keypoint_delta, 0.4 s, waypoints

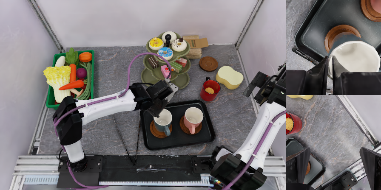R 435 687 367, 39 75 53, 80 1 -60, 92. L 30 809 381, 34 88 34, 70 0 -71, 6. Camera 940, -4 86 50, 100 5 0

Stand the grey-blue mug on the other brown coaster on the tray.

R500500500496500503503500497 L493508500498499504507500495
